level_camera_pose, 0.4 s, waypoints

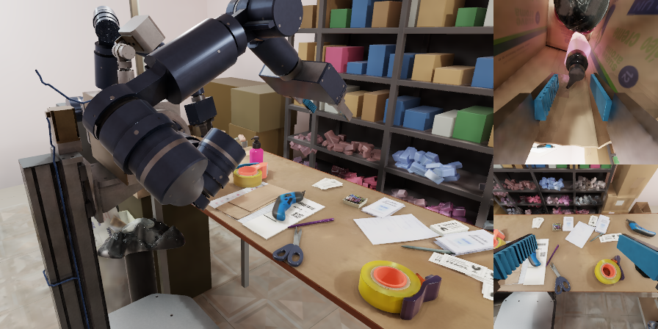R 181 165 767, 61 61 50, 64 0 -77, 92. L -139 390 1272, 24 97 -9, 30 2 95, 37. Camera 579, 0 35 94, 100 0 0
R545541442561561550564500423092 L465597568524597491530502595037

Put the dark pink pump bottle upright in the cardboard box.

L463581569524597491528502596036
